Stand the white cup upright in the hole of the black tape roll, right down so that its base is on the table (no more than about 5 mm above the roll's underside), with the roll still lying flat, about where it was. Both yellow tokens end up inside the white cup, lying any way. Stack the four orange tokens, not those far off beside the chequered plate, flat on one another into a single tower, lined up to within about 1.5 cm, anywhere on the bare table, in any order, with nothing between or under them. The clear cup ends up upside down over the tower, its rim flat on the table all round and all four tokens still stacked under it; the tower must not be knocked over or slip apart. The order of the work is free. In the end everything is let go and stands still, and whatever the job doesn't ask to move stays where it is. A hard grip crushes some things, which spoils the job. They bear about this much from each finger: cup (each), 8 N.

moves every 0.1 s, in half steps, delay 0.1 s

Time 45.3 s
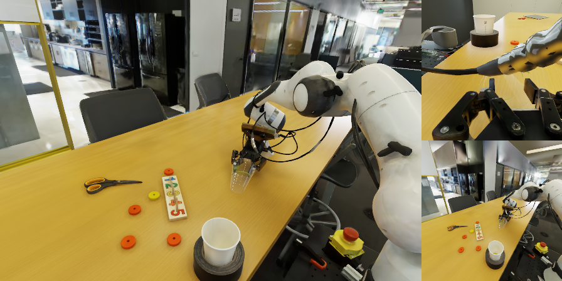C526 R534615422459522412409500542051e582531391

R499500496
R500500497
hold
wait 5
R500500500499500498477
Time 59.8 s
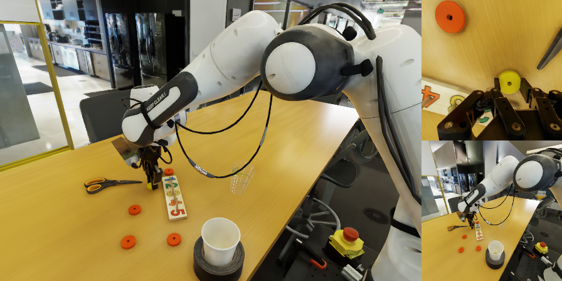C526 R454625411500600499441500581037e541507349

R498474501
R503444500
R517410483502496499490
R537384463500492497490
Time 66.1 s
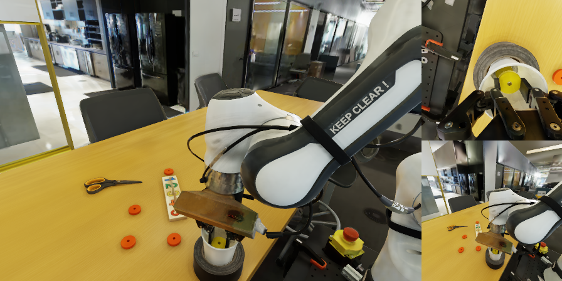C526 R510609339500600499407500537037e601473311

hold
hold
hold
R502500499500498500514
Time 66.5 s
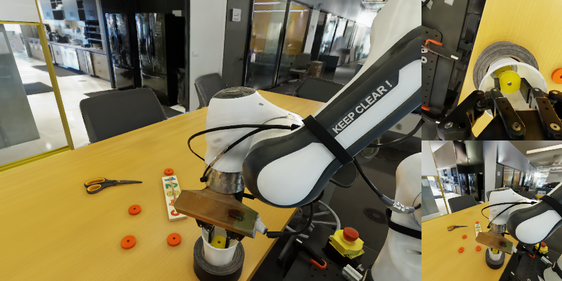C526 R510608339500600500407500537037e602473311

R502500499499498498506
R502500499500500500506
hold
hold
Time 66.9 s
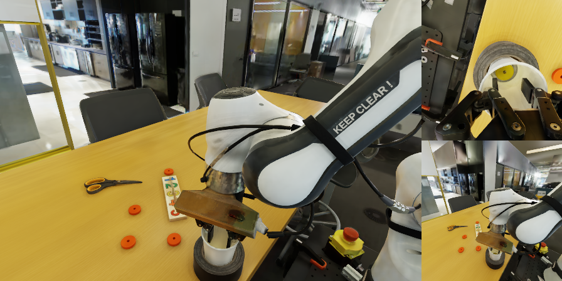C526 R510608339500600500407500536042e602473311

hold
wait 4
R500472500
R500444500
R494402502499496498500
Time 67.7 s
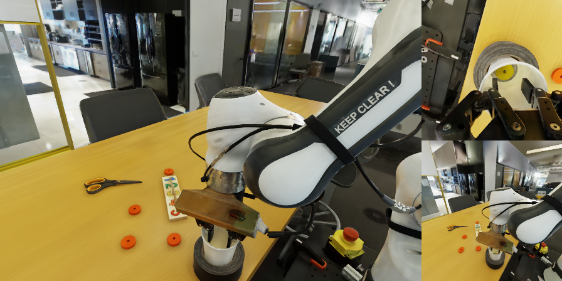C526 R510607339499600500407499536042e603473311

R485368507499492498500
R441386529497468500500
R402416550497444500500
R370466571497426497500
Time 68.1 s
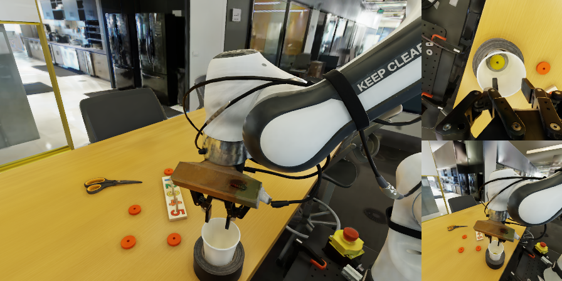C526 R505589342497600502404496526042e608474309

R349506580497418493500
R360568572496428488500
R374618563496440488500
R409650543495460491500
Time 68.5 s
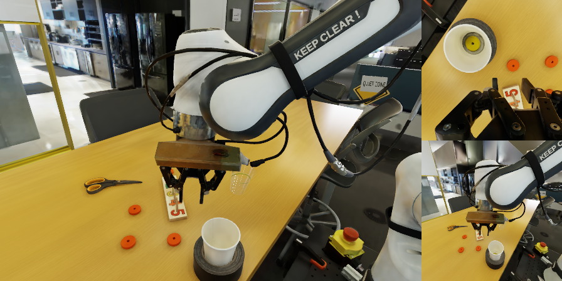C526 R489590352497600501400497492042e594474316

R439662526498476494500
R460638514497486497500
R472608510499490498500
R478566508499492498500
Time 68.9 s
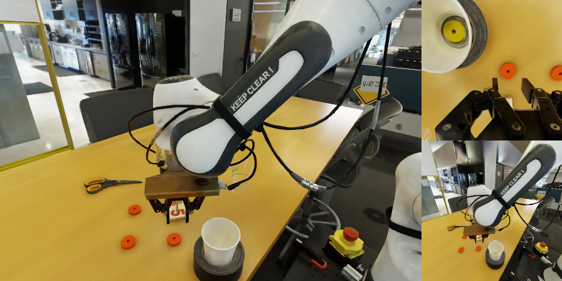C526 R484609354500600500401500484042e577476322

R481534508500494500500
R482516509
R482508509
R483510508
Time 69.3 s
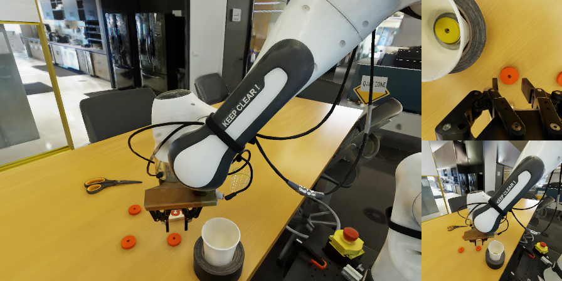C526 R483614354500600500401500484042e572478324

R483510508
R485512507
R489512506
R493510503
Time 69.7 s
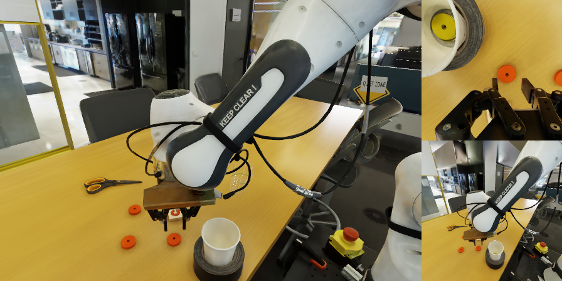C526 R482615355500600500402500482042e571478324

R496504501
R499500498
hold
R503496497
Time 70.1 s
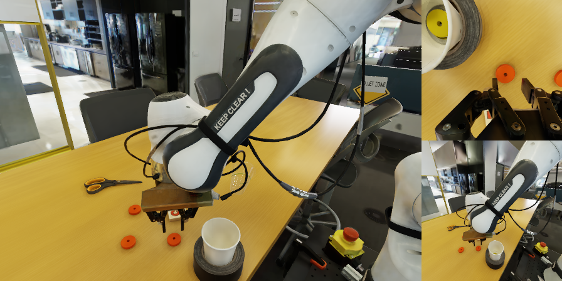C526 R481616355500600500402500481042e570479324

R504496499
R504496499
R504496499
R503496497
R503496497
R503496497
R503496497
R503496497
R503498497
R504498499
R506500498
R506500498
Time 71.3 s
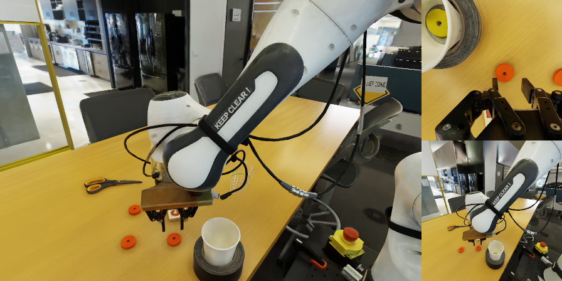C526 R481615355500600500402500481042e570478324

R506500498
R503500497
R502522499500500500516
R500546500500500500516
R498558501500500500513
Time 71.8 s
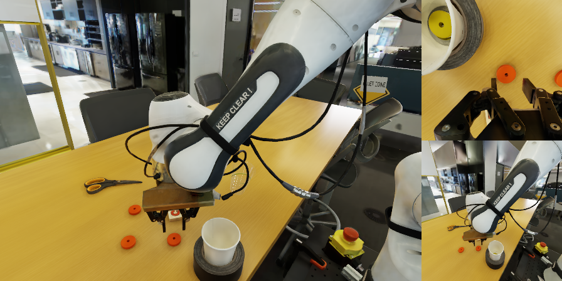C526 R482616355500600500402500481055e569479324

R494564502
R489558506
R487546506
R485532507
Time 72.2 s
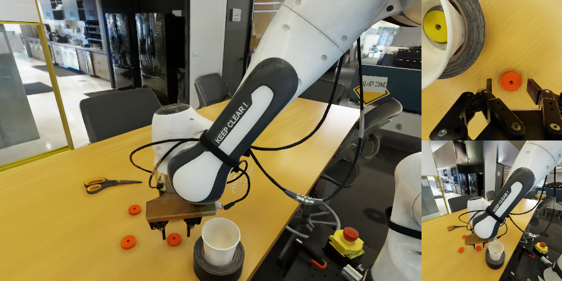C526 R483623354501600499402501481059e567480325

R486522508
R486516508
R486514508
R486514508
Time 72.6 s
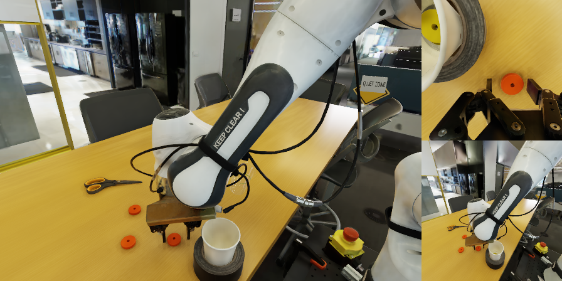C526 R483624354501600499402501481059e565481326

R486514508
R488514507
R489510506
R491506505
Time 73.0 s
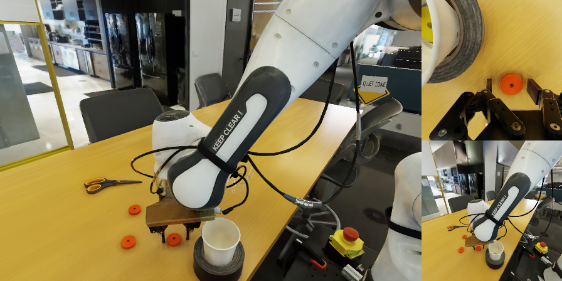C526 R482625355500600500402500481059e564481326

R493502503
R497498503
hold
R503496500
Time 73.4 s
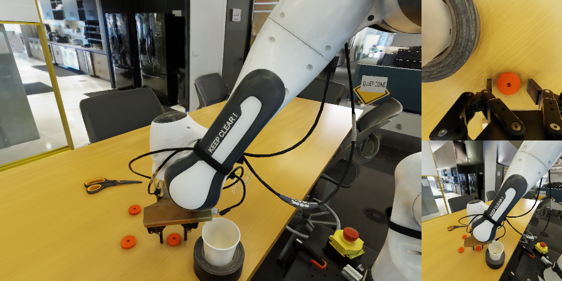C526 R481626355500600500402500481059e563482327

R503498500
R503498500
R503498500
R504498499
R504498499
R503498497
R503498497
R503498497
R503498497
R503498497
R503498497
R503498497
R503498497500500500460
R503498497500500500460
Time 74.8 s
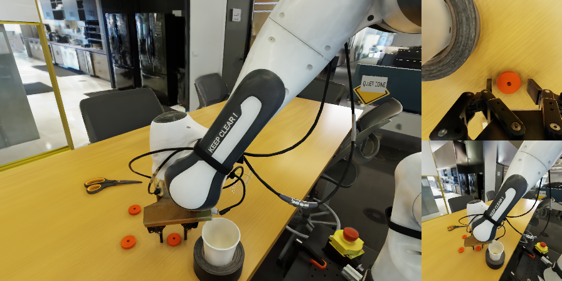C526 R481626355500600500402500481057e563482327

R503498497500500500460
R503498497500500500460
R503498497500500500464
R503498497500500500464
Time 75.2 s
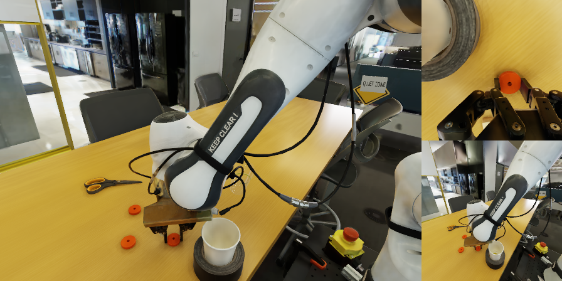C526 R481626355500600500402500481037e563482327

R502498499500500500464
hold
hold
hold
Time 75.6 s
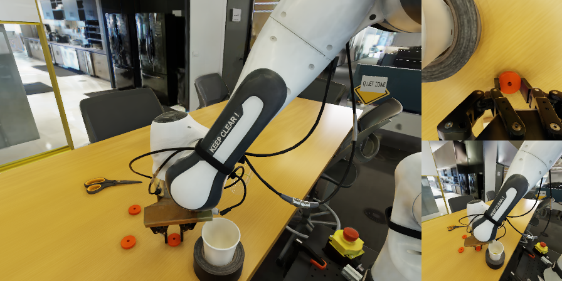C526 R481625355500600500402500481037e564481326

hold
R497474503
R494448505
R467430526
R438420547
R404442575
R379470592
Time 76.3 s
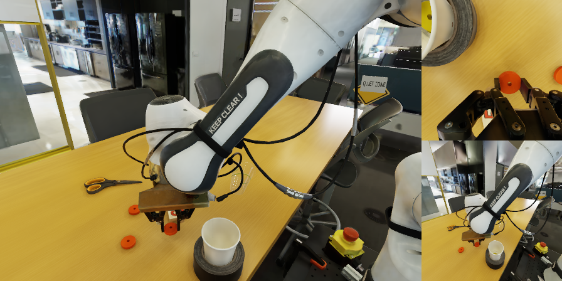C526 R476614359499600501401499483037e565481327

R365504603
R356532608496494495490
R364556596495494497490
R376566585495494497490
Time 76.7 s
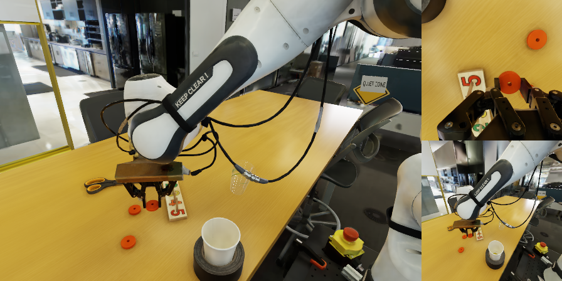C526 R460611373499600502401499484037e557486331

R402572560495494497490
R424570540495494497490
R446560523494494499490
R463550512494494499490
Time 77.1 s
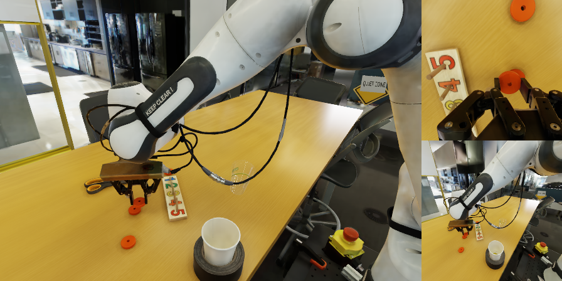C526 R451618381500600502401500484037e547494337

R472536507494494499490
R478524505496496501490
R480518503496496501490
R481516502496496501490
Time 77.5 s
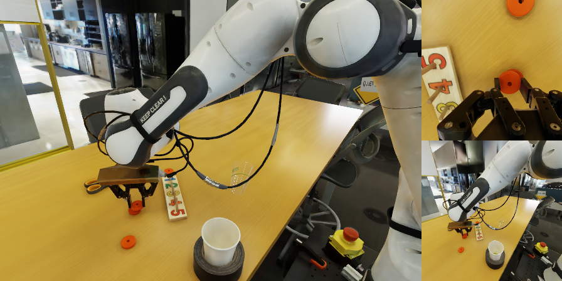C526 R449621381501600502401501483037e545497338

R483518501496496501490
R484518503496496501490
R487518503496496501490
R490514503
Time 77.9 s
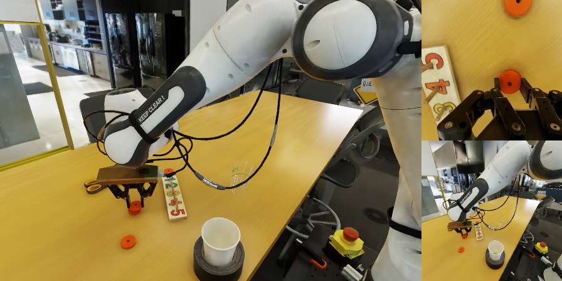C526 R448621381500600500401500483037e544498338

R493508501
R494502499
R499498498
R500496497
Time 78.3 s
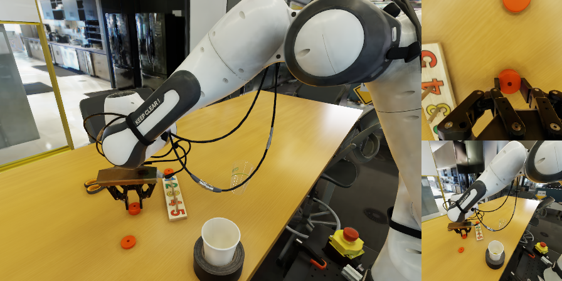C526 R447623382500600499402499482037e542500339

R503496497
R504498499
R504498499
R504498499
R504498499
R503498497
R503498497
R503498497
R503498497
R503498497
R503498497
R503498497
R503498497
R503498497500500500522
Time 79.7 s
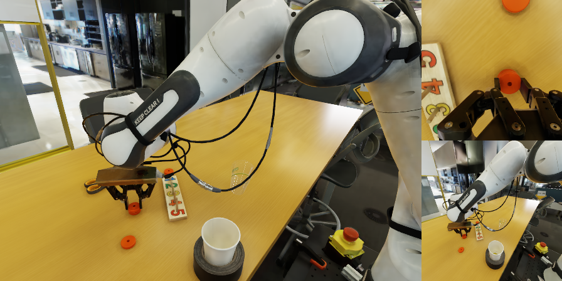C526 R447623382500600499402500481037e542500338

R503498497500500500522
R503498497500500500522
R503498497500500500514
hold
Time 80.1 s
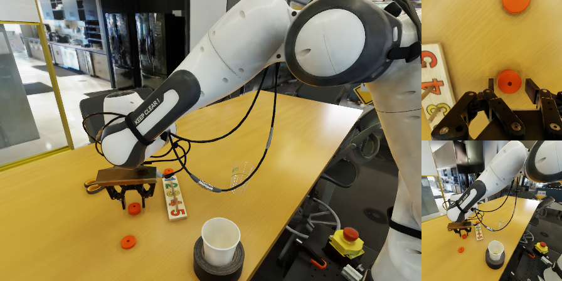C526 R447623381500600499402500481059e542499338

hold
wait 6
R500478510
R504456517
R515444554
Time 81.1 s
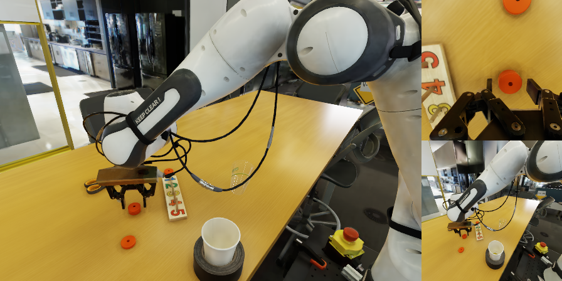C526 R447622381500600499402500481058e543499338

R527440588500498500500
R538452624
R541468644499494498500
R542484651499494498500
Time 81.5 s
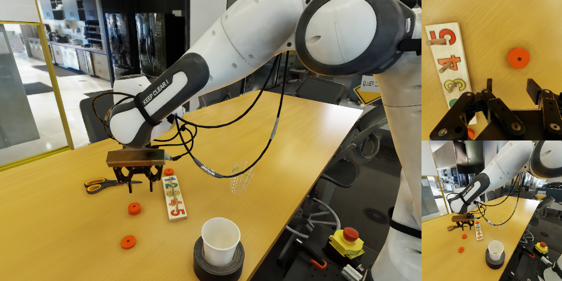C526 R452614393500600500402500482058e547496340

R537492652499494498500
R530504653497494500500
R526514654497492500500
R517534640497492500500
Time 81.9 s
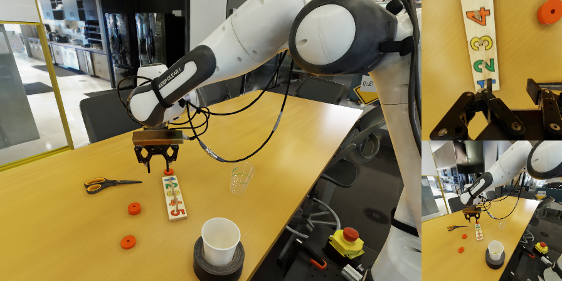C526 R461610414500600500402500481058e549498347

R512548624497494500500
R501564594
R494570569
R488568546
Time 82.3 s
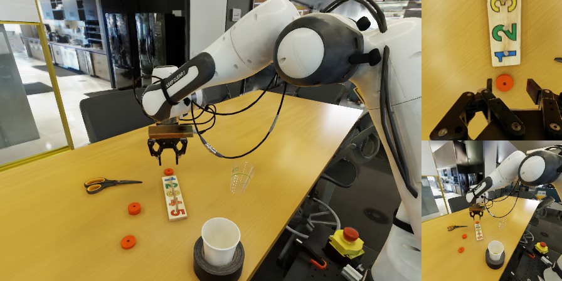C526 R466616431501600499402500479058e548504355

R484560534
R481550528
R482542525503496503500
R482534525504496505500
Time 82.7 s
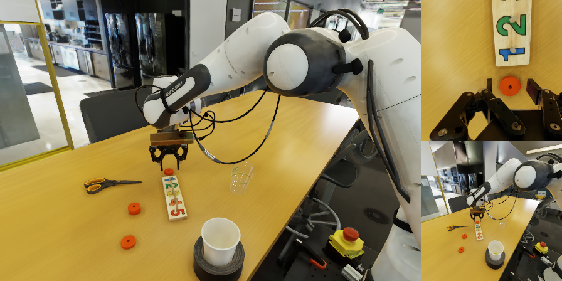C526 R466622432502600498402502479058e546508357

R482528525504496505500
R483522524504496505500
R483518524504496505500
R483516524
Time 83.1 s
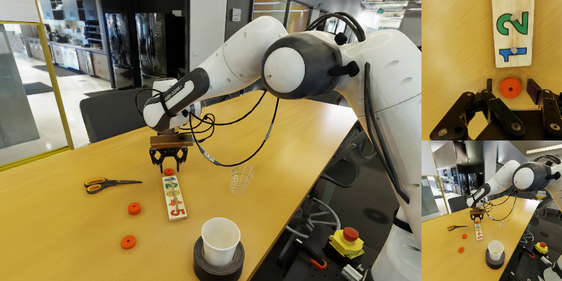C526 R466624432502600498402501479058e545510358

R485516523
R485516523
R488516520
R491512515
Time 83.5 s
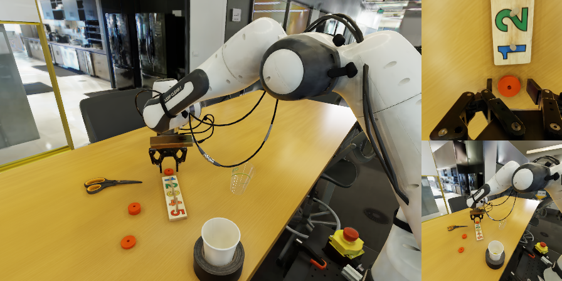C526 R465625434501600500403500477058e545511358

R495508509
R497502505
hold
R500496497
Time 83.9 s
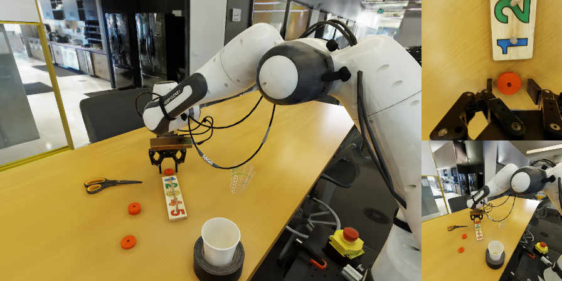C526 R464626435500600500403500477058e544512359

R502496496
R503498495
R503498495
R503498495
R503498495
R503498495
R503498495
R503498495
R503498495
R503498495
R503498495
R503498495
R505498496
R503496497
R503496497
R502496499
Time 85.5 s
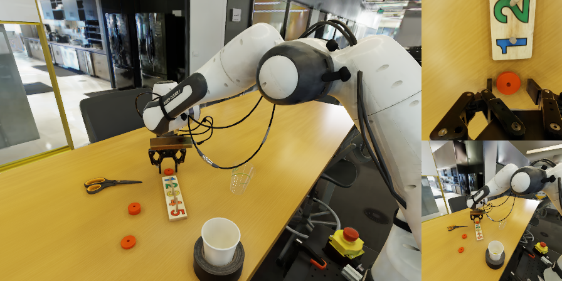C526 R464626435500600500403500477058e544512359

hold
R502500499499500498460
R502500499499500498460
R502500499499500498460
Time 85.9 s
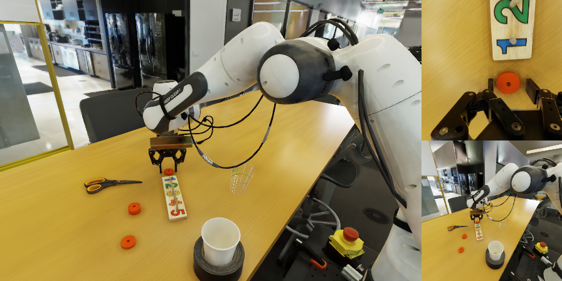C526 R464626435500600500403500477050e544512359

R500500500500500500460
R498500501500500500464
R498500501500500500464
R498500501500500500464
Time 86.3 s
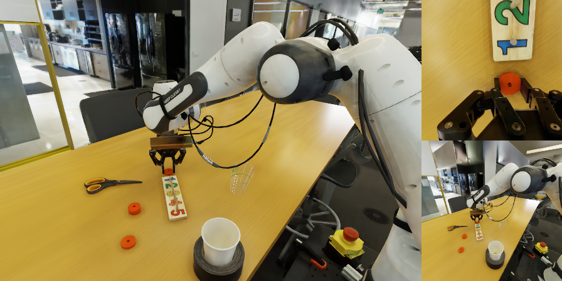C526 R464626435500600500403500477037e545512359

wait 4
R498470501
R498440501
R492406481
R486382460
R471412410
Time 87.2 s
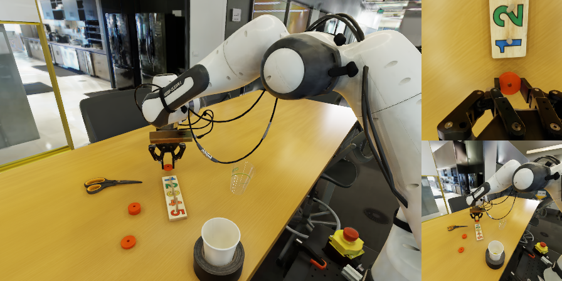C526 R463616433500600499403499476037e546508356

R460452368
R457494335
R460518322
R461524326504504499490
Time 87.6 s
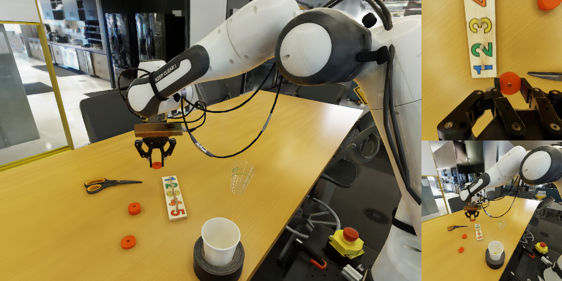C526 R455609411500600496403499475037e547501348

R461522336507504499490
R469524366508506501490
R475528389508506501490
R486538432508504504490
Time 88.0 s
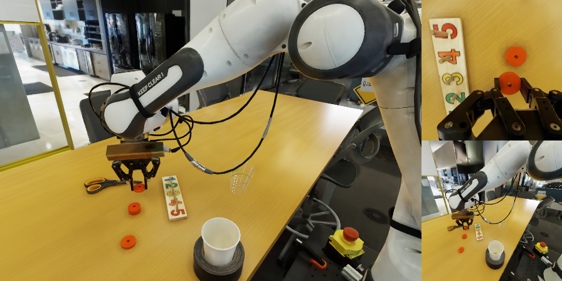C526 R448613386502600496403501476037e545498340

R492546465508504504490
R499542493508504504490
R499538506508504504490
R496528511508504504490
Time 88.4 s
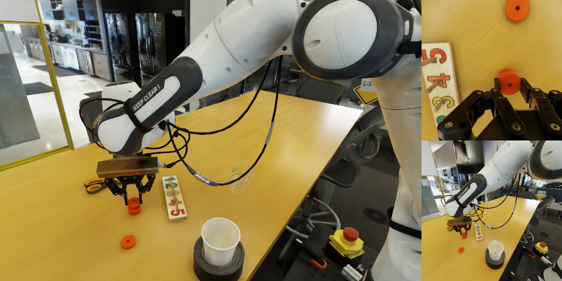C526 R448618380501600496403500476037e544497338

R493520513507504502490
R490516513507504502490
R490512513507504502490
R490512513507502502490
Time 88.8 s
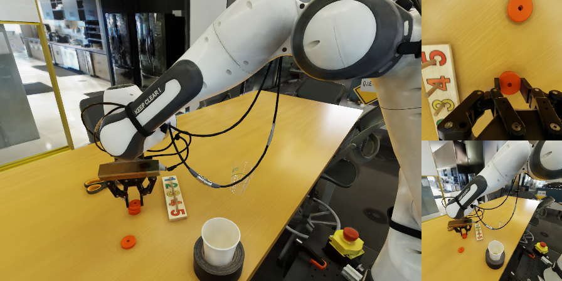C526 R448619380501600496403500476037e544498338

R490512513507502502490
R489512512507502502490
R492510509
R494506505
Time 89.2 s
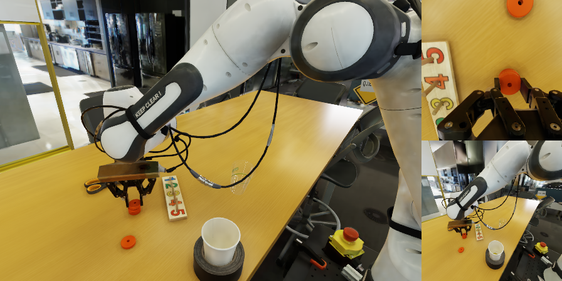C526 R448620381501600499403500477037e544498338

R496502501
hold
hold
hold
